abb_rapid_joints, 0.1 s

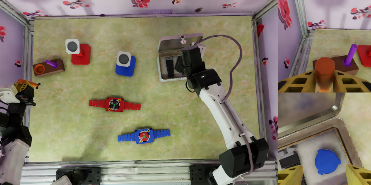R joints 17 121 98 -40 14 30, 505 -197 95, 48 -11 -87, -27 -96 -3, 50. L joints 35 96 44 30 33 11, 421 484 157, 95 0 -31, 1 -100 2, 18. Camera 307 20 862, 9 0 -100, -2 -100 0
T_ROB_R: MoveAbsJ [16.7,121.3,98.3,-40.2,14.1,30.5], vmax, fine, tool0;
T_ROB_R: g_MoveTo 50.2;
T_ROB_L: MoveAbsJ [35.1,95.5,44.2,29.9,33.0,11.2], vmax, fine, tool0;
T_ROB_L: g_MoveTo 17.6;

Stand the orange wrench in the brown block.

T_ROB_R: g_MoveTo 49.7;
T_ROB_L: MoveAbsJ [34.9,95.7,44.8,32.6,33.4,11.4], vmax, fine, tool0;
T_ROB_L: g_MoveTo 3.9;
